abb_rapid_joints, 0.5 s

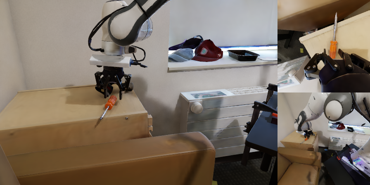R joints 44 62 -20 -74 25 135 72, 659 363 34, 5 3 -100, 84 54 6, 58. Camera 83 883 341, 61 -71 -35, -76 -64 -1
MoveAbsJ [43.6,61.6,-20.1,-74.0,25.3,135.2,71.5], vmax, fine, tool0;
g_MoveTo 58.4;

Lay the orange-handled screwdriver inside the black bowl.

MoveAbsJ [41.9,67.0,-19.3,-67.5,25.0,135.0,71.4], vmax, fine, tool0;
g_MoveTo 58.2;
